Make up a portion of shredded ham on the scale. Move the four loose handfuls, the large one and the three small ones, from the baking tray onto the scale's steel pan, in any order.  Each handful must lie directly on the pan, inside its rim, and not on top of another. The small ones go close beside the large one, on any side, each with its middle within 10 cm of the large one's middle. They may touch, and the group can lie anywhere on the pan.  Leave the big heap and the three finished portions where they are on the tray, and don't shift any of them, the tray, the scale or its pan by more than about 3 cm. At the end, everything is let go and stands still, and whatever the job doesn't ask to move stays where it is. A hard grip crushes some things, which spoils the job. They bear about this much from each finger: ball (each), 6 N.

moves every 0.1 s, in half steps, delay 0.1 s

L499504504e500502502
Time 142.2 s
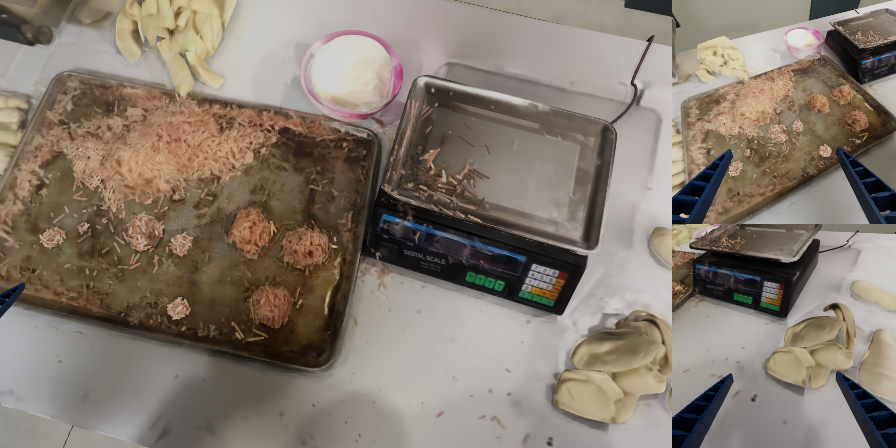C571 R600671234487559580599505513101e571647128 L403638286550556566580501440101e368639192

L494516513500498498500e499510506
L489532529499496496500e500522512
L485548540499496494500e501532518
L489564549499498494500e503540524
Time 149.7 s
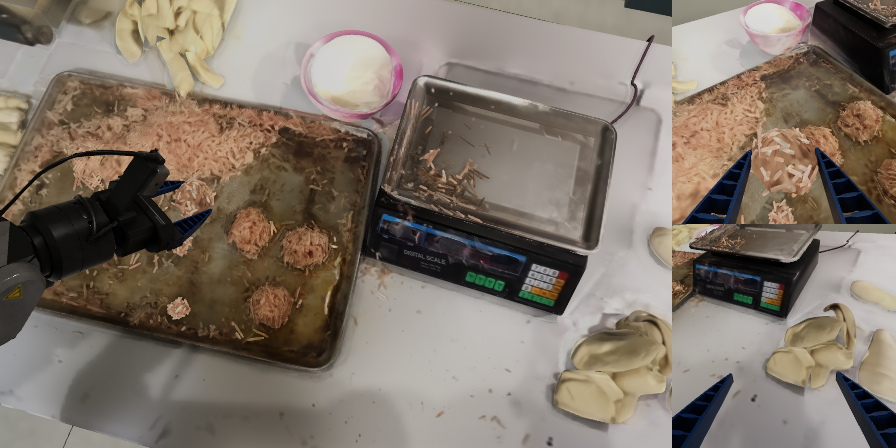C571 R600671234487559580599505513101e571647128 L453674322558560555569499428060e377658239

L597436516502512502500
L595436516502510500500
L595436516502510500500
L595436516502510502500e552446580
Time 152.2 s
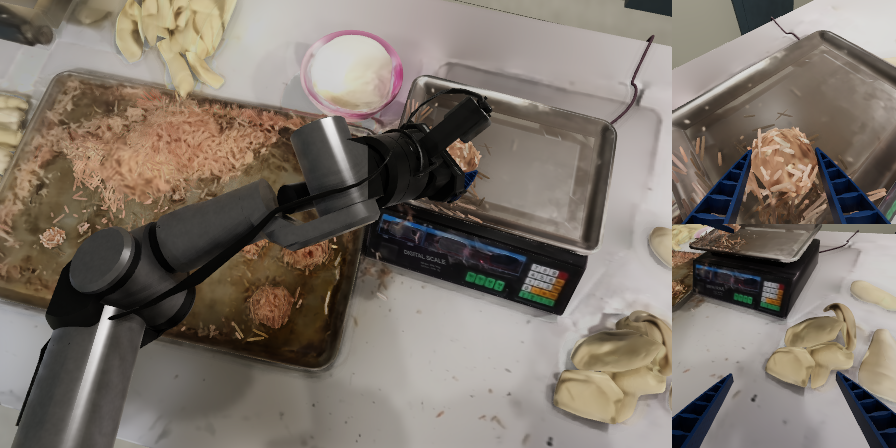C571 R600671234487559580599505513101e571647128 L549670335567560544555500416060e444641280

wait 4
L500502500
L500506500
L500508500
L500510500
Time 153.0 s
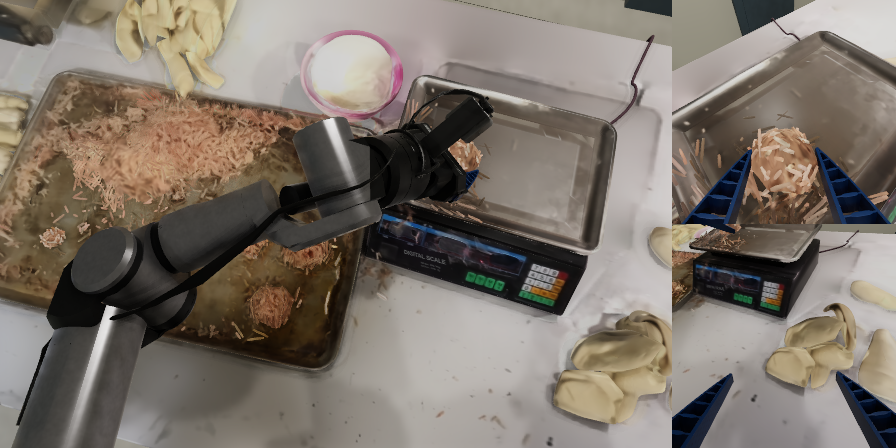C571 R600671234487559580599505513101e571647128 L549671336567560544555501417060e444641280

L500512498
L500512498
L502512498
L502510498
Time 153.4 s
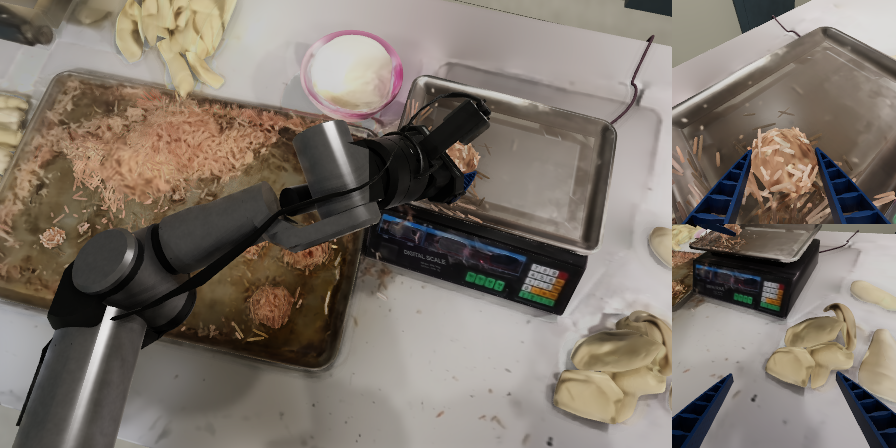C571 R600671234487559580599505513101e571647128 L549672336567560545555501417060e444642280

L500512498
L500512498
L502510498
L502510498
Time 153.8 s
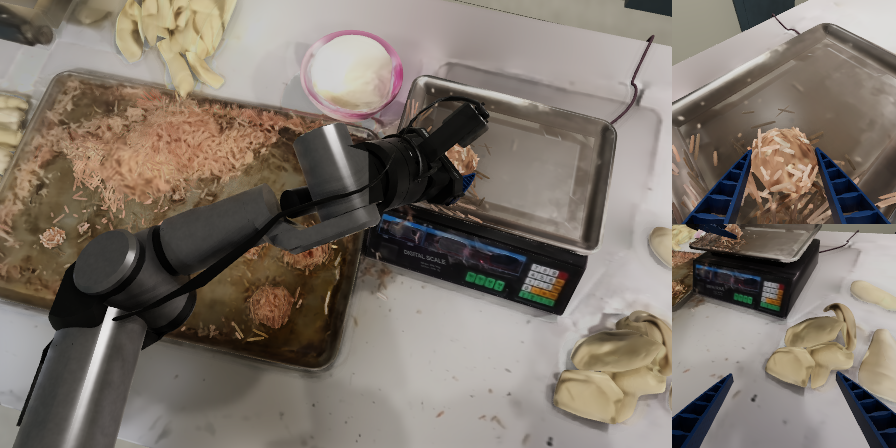C571 R600671234487559580599505513101e571647128 L549674336567560545555501417060e444643280

L502510498
L500512498
L500512498
L500512498
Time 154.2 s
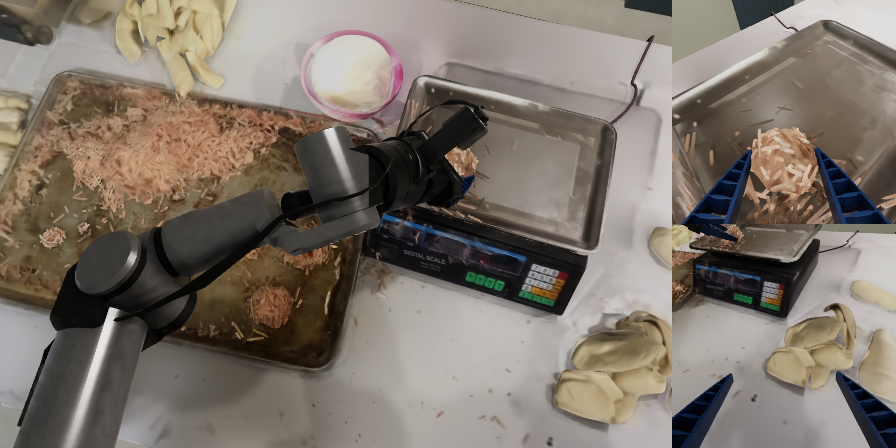C571 R600671234487559580599505513101e571647128 L549676336567560545555501417060e444643280

L502510498
L502510498
L502506498
L500504500
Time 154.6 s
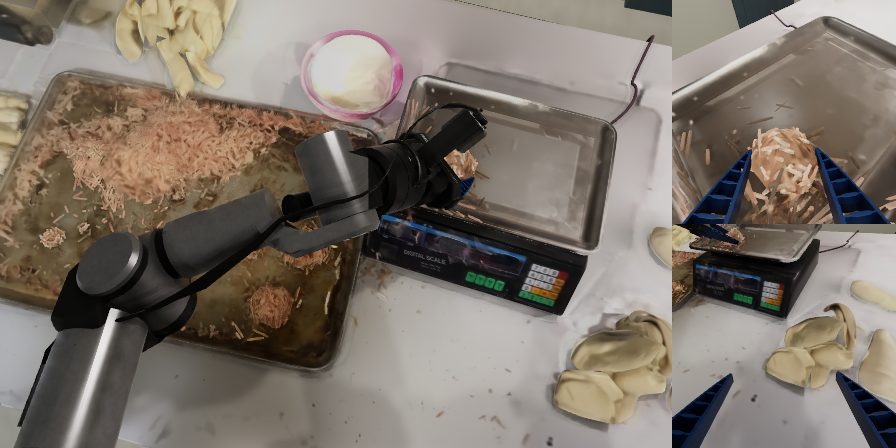C571 R600671234487559580599505513101e571647128 L549677336567560544555501417060e444644280

hold
hold
hold
hold
L500500498498500500514
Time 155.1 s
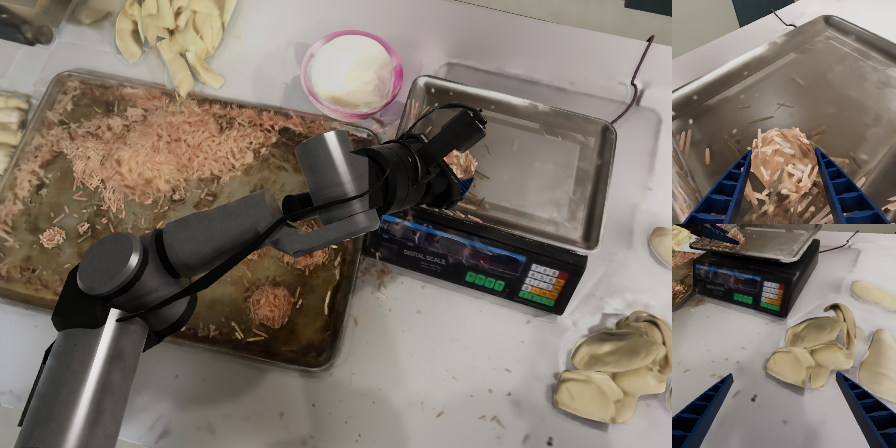C571 R600671234487559580599505513101e571647128 L549677336567560544555500417062e444644280

L500500498498500500514
L498486500500500500508
L498472500
L488454500
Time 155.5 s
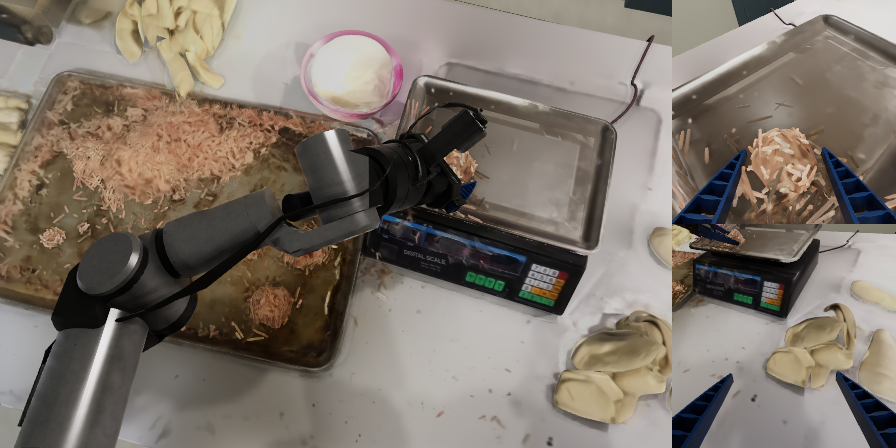C571 R600671234487559580599505513101e571647128 L549674336567560544555500417073e443642280

L479442498
L456434496502496500500
L437432492500494500500
L421436491500492500494
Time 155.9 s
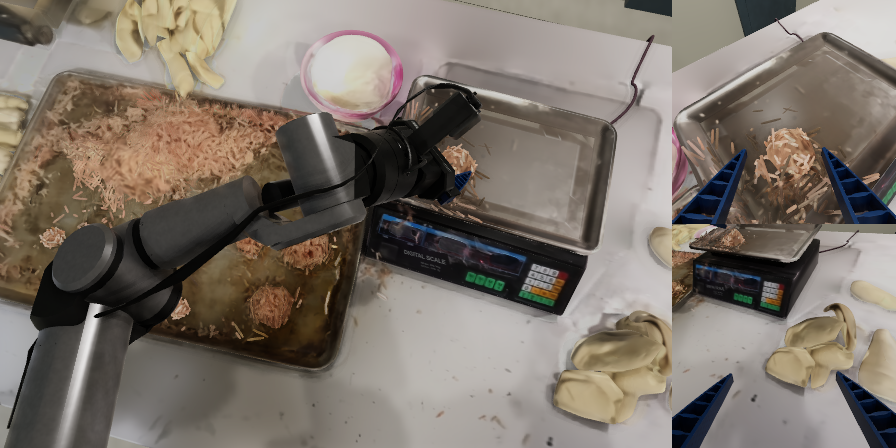C571 R600671234487559580599505513101e571647128 L539662334565560546558500418072e435637281

L413440490500490498494
L408444489500490500489
L408444489500488500492
L410440489502488500488
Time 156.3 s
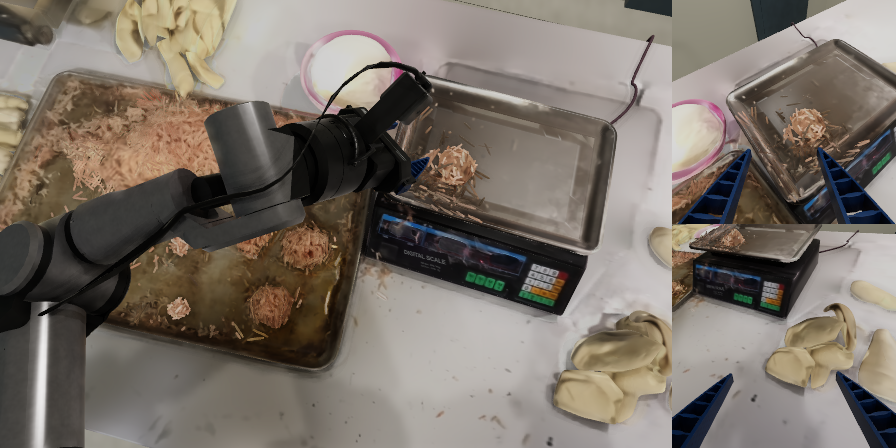C571 R600671234487559580599505513101e571647128 L523651332562560550563500422061e422633281

L408442487502490500492
L412446488500490500491
L417450492500490500495e432452474
L440460493e446456476
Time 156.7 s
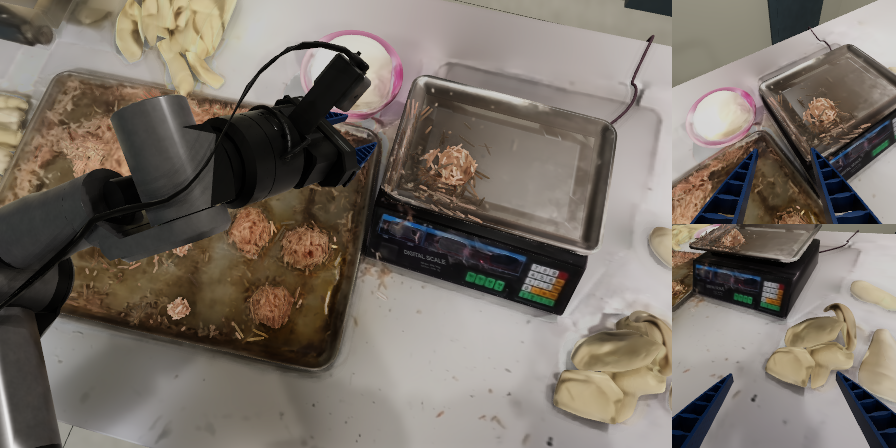C571 R600671234487559580599505513101e571647128 L503639330558560555569500427049e409626277

L456472496
L481488496
L494496499
hold
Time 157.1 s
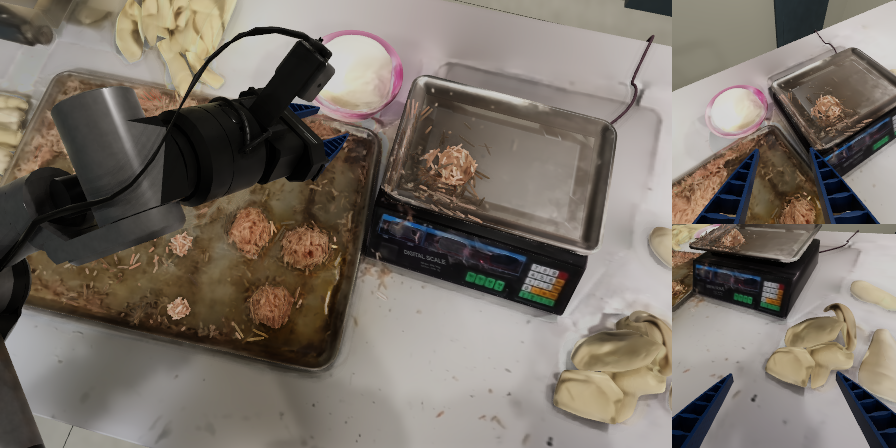C571 R600671234487559580599505513101e571647128 L500636329558560556569500428049e404622275

hold
L498504498e500502500
L496508499498500500500e498510500
L490516502496502499500e494520499
L486524503493506497500e489532496
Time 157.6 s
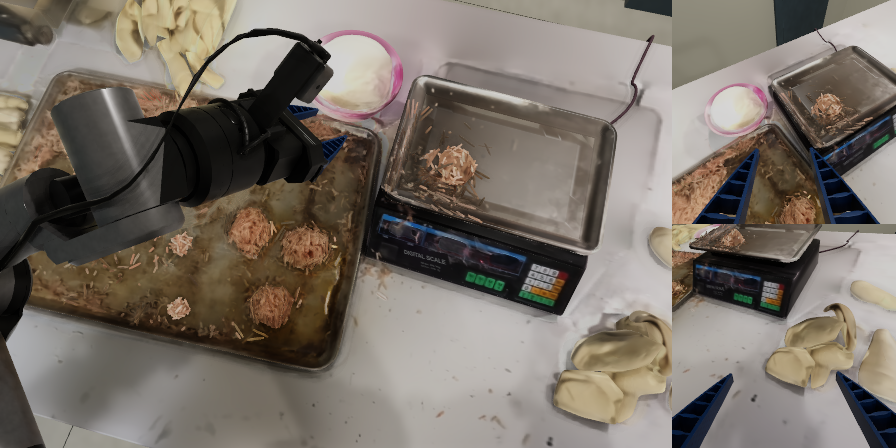C571 R600671234487559580599505513101e571647128 L498639329559561553568499426049e403626275

L479532506493506495500e485542495
L471536510493506493500e482552491
L463544511491506494500e479558486
L454550515490504492500e476564480
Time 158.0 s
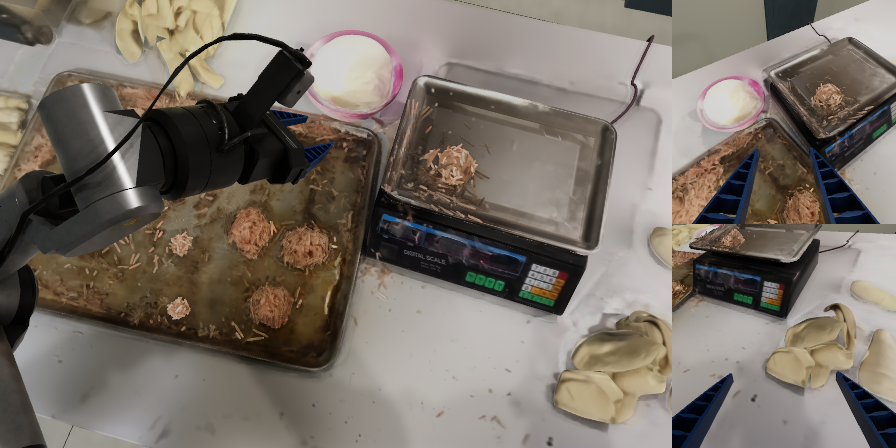C571 R600671234487559580599505513101e571647128 L493645331563561548564494423049e400635272

L442554517490502490500e472570471
L428560518490500490500e468572463
L414564519492498489500e465572454
L399568517494494489500e462572442
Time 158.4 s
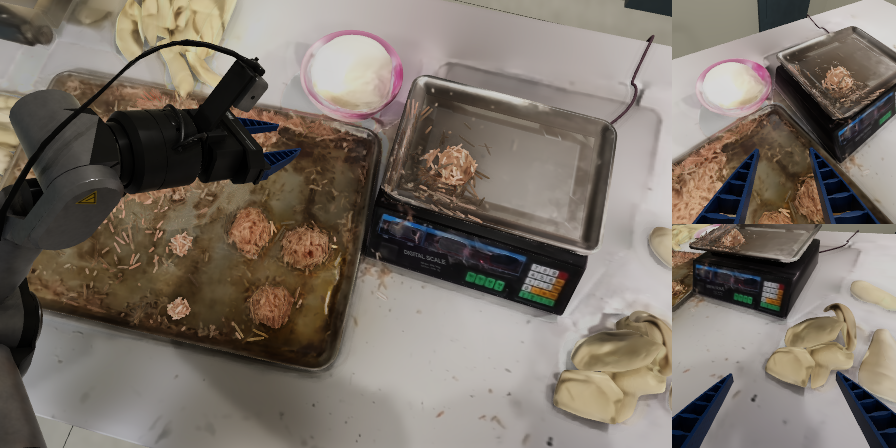C571 R600671234487559580599505513101e571647128 L480657334568559544561486422049e394648265

L387570514494490489500e461568434
L374574510496488491500e461562424
L360576505499486494500e462554418
L350576494499482496500e462548412
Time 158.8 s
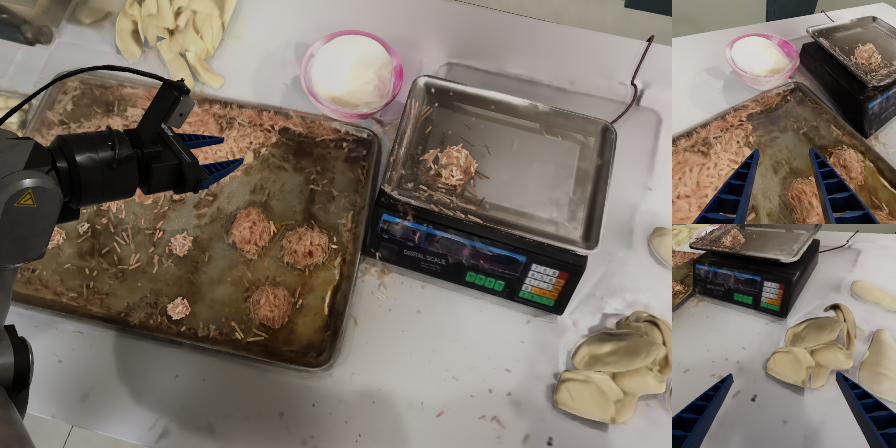C571 R600671234487559580599505513101e571647128 L451673336568555549566482427049e385662248

L342572484502480498500e466538407
L338568474502480502500e469528404
L336562464501478506500e472518406
L343554455502478510500e476510409
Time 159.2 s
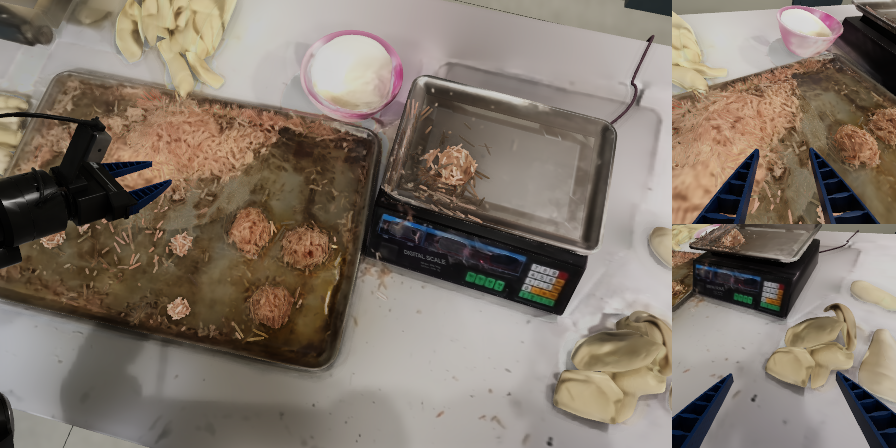C571 R600671234487559580599505513101e571647128 L423684331561555558575486435049e380667232

L349546448502480512500e481504412
L361536443502482512500e484496419
L375528443502484512500e488492427
L394520447502486512500e492490438
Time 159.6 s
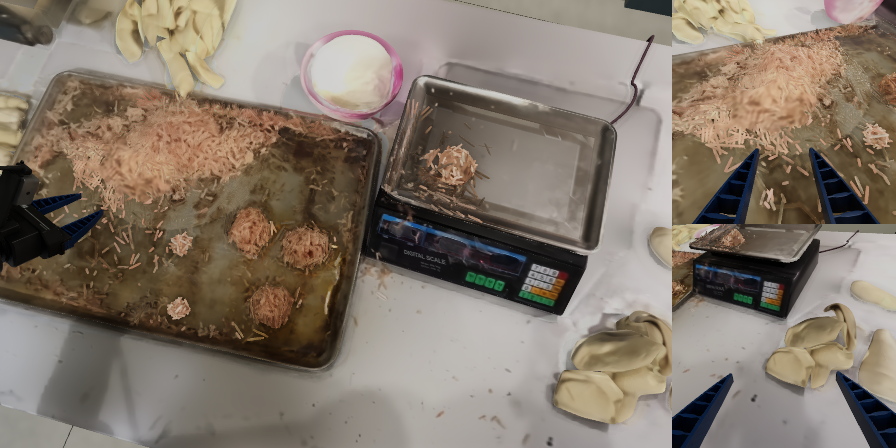C571 R600671234487559580599505513101e571647128 L392692319547558566583496445049e376667215

L414512456502488510500e494490450
L439506467500490508500e495492464
L464504481499494504500e498494480
L486502491e498498492
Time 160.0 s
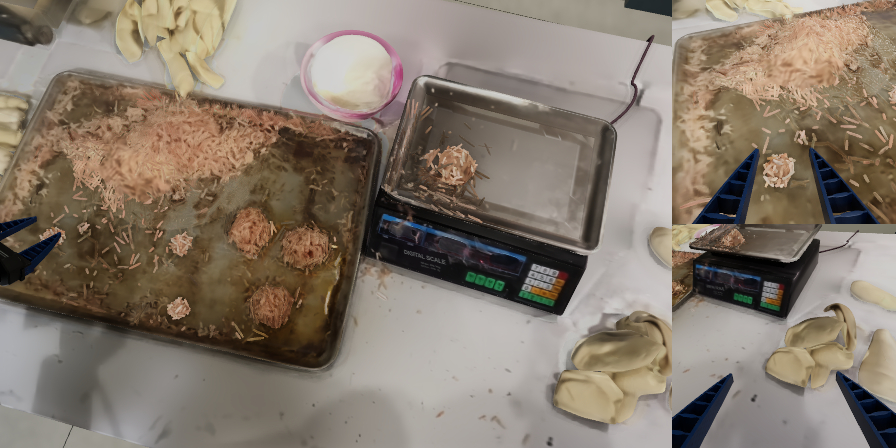C571 R600671234487559580599505513101e571647128 L381694314540560569586500449049e375666208

L495500497
hold
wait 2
L498508500500500500495
L498516500500500500495
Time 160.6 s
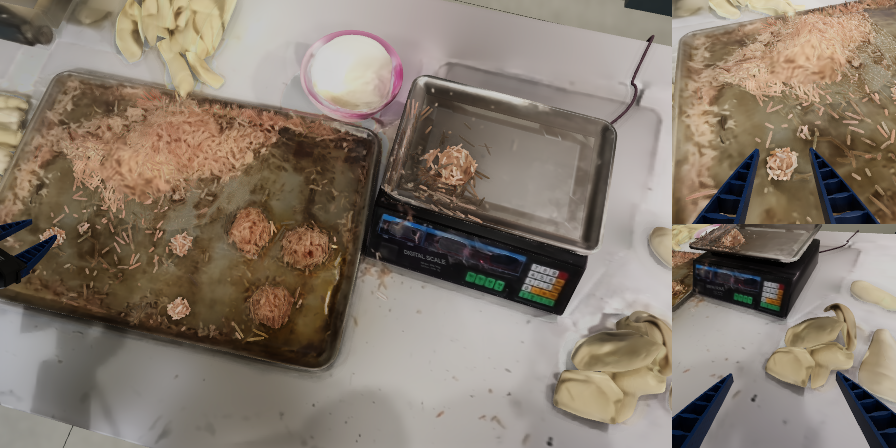C571 R600671234487559580599505513101e571647128 L381694313540560569586500449047e375666208

L500520500500500500495
L500518500e497494493
L500514500e495490493
L498516498
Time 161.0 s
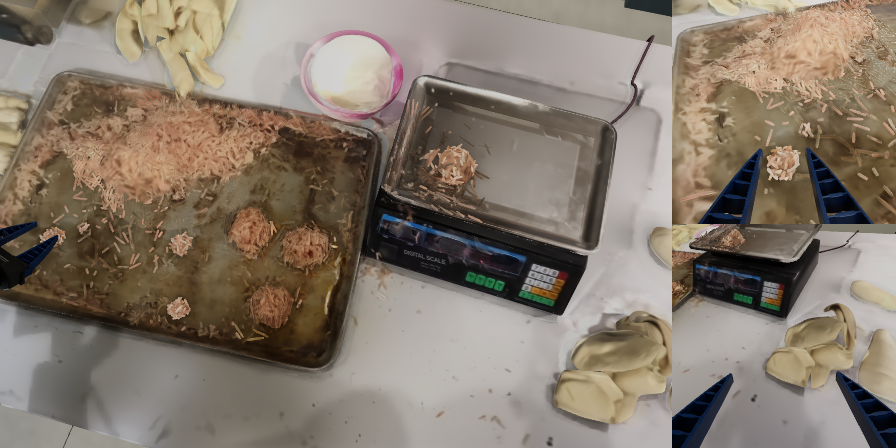C571 R600671234487559580599505513101e571647128 L381698313540560569586501449042e375666207

L500514500
L500512500
L500512500
L500510502
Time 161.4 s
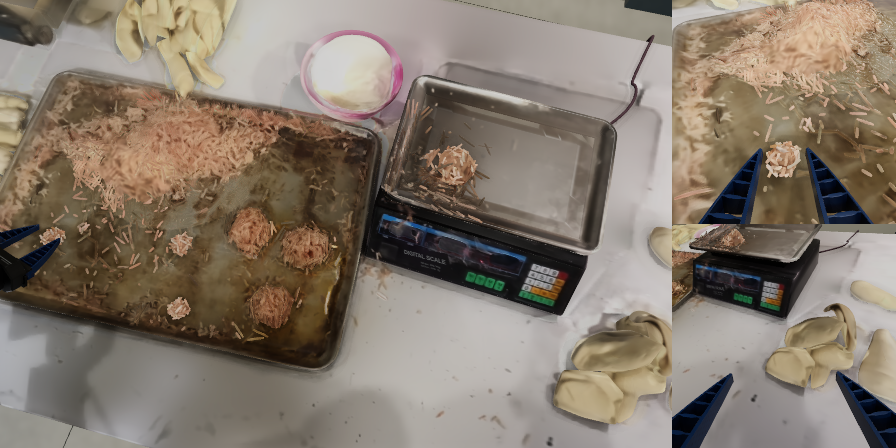C571 R600671234487559580599505513101e571647128 L380699313540560569586500449042e375666207

L500510502
L500510502
L500512500
L500510500
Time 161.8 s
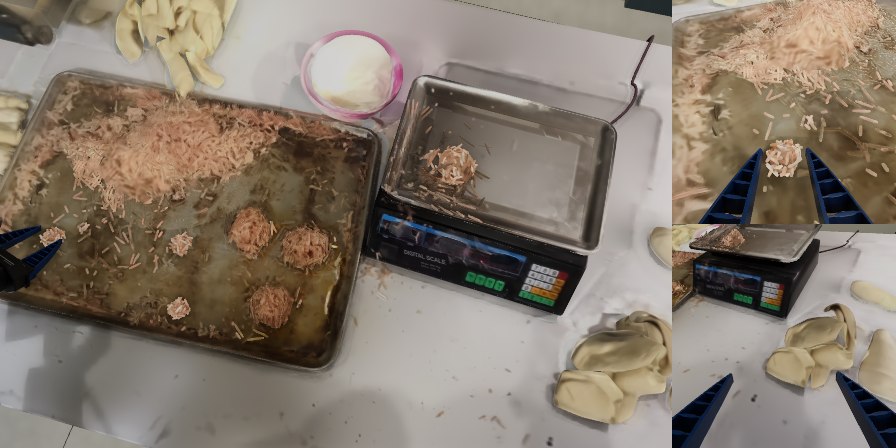C571 R600671234487559580599505513101e571647128 L380701313540560569586500449042e376667207

L500510500
L500510502
L500510502
L500510502
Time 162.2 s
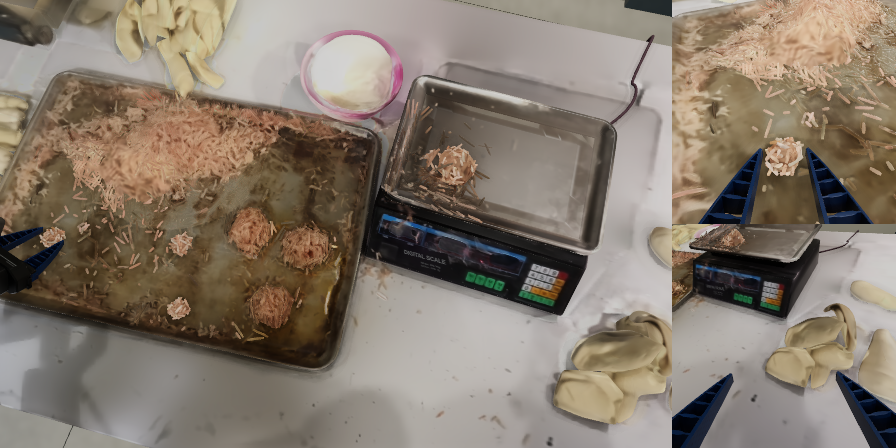C571 R600671234487559580599505513101e571647128 L380703313540560569586500449042e376667207

L500508502500500498495
L500504500500500498495
L502502500500500500495e497494494
L502502500500500500495
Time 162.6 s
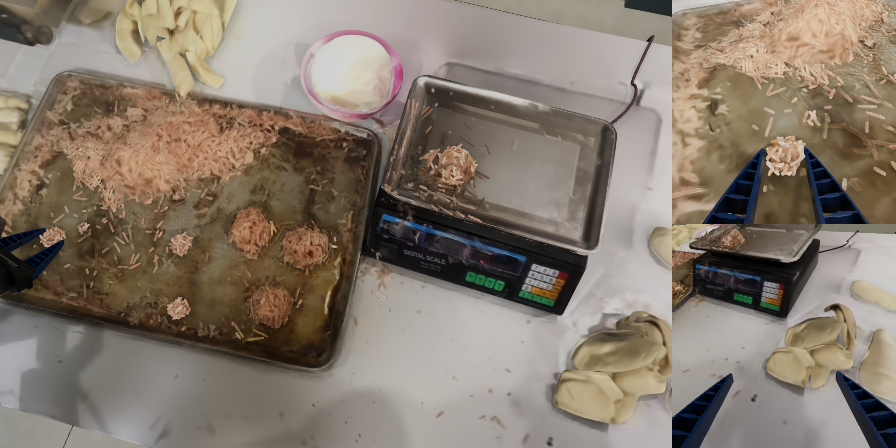C571 R600671234487559580599505513101e571647128 L380703314541560569586500449037e376667207

L504502499500500500495
L502500500500500500495
L502500500500500500495
L500500500500500500495
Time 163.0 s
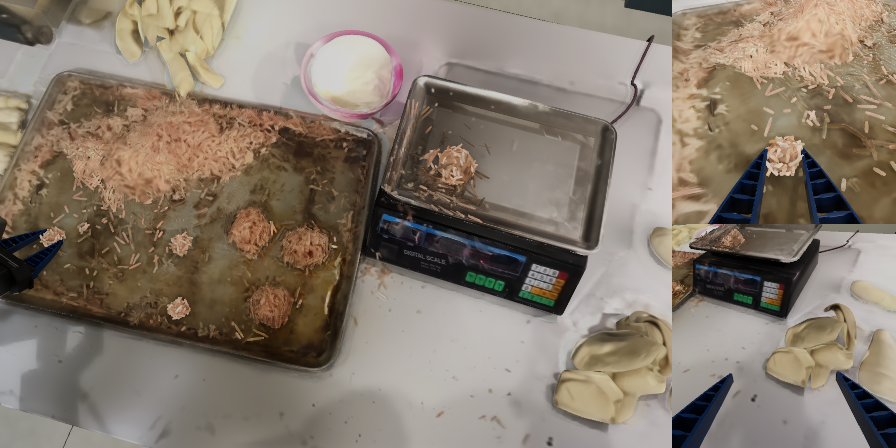C571 R600671234487559580599505513101e571647128 L380704313541560569586500449030e376667207

L500500500500500500495
L500500500500500500495
L500500500500500500495
L504482501500500500508
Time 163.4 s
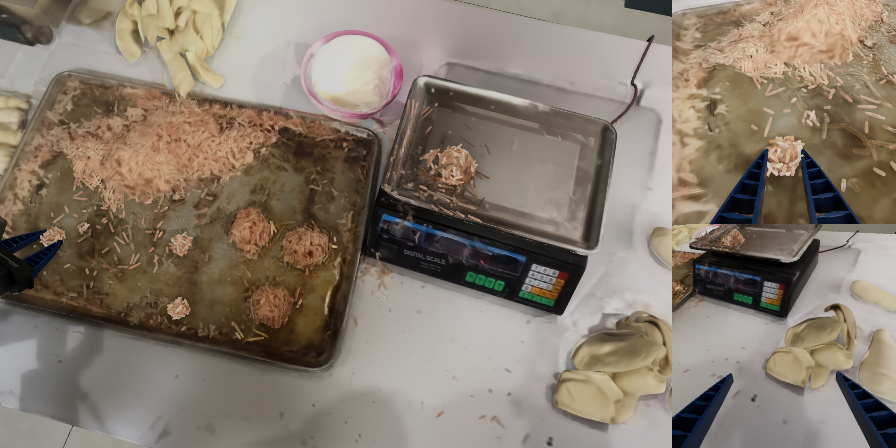C571 R600671234487559580599505513101e571647128 L380703313541560569586500449030e375666207

L509464502
L528438509
L547424513
L569424517503506504500
